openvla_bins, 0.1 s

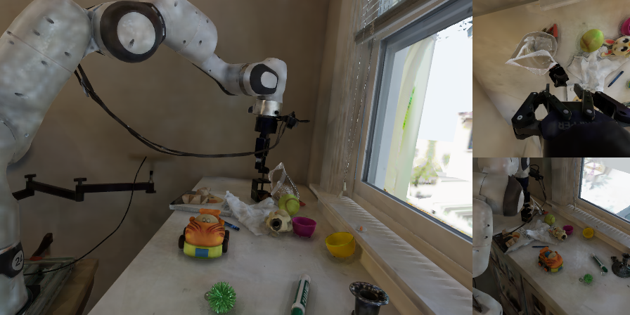R 80 30 905, -13 98 12, -26 9 -96, 65. Camera 266, 8 -99 -14

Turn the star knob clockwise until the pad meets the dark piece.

128 131 128 128 126 128 189
